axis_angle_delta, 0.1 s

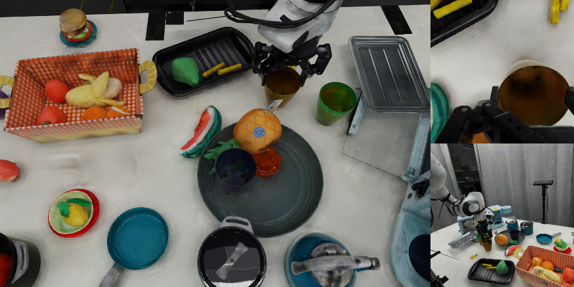R 543 97 87, -2 -3 -100, 1 100 -3, 77. Camera 954 -43 617, -45 0 -89, 0 100 -1

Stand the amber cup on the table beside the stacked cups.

position: -0.4 0.4 -1.1; rotation: 0.79 -0.55 0.27 2.2; gripper: 3.6
